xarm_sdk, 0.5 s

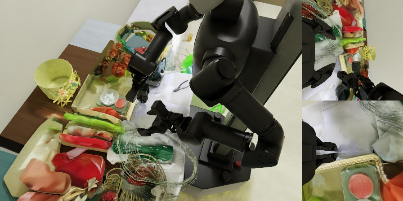R 340 34 14, 0 0 -100, 99 -11 0, 5. L 263 233 173, 80 -11 -59, -15 -99 -1, 92. Camera 14 756 1264, 19 -50 -84, -94 -35 0
right.set_servo_cartesian([339.7, 34.2, 14.2, 180.0, 0.2, 83.7])
right.set_gripper_position(45)
left.set_servo_cartesian([262.7, 233.0, 173.0, -178.9, -53.6, -9.5])
left.set_gripper_position(850)

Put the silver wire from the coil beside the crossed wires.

right.set_servo_cartesian([307.1, 25.7, 42.2, 180.0, -1.9, 86.7])
right.set_gripper_position(198)
